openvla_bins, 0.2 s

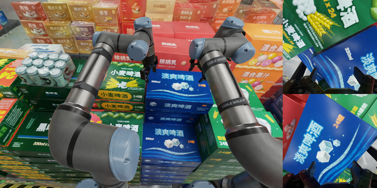R 304 -101 808, -21 58 78, 43 77 -46, 88. L 55 -98 821, 16 63 76, 52 -71 47, 87. Camera 1857, 2 -67 -74

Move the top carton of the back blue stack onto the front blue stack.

128 124 132 124 130 137 255 136 124 132 125 125 118 254
